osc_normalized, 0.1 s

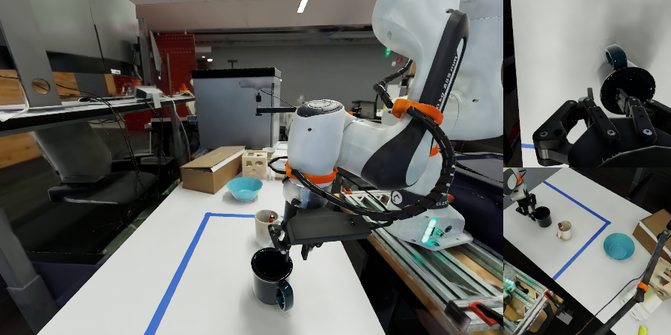R 378 117 128, 2 -12 -99, 100 6 1, 41. Camera 498 482 496, -5 -93 -36, -100 6 -1

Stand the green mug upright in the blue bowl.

[-0.001, 0.003, 0.001, 0.000, 0.000, 0.000, 0.06]
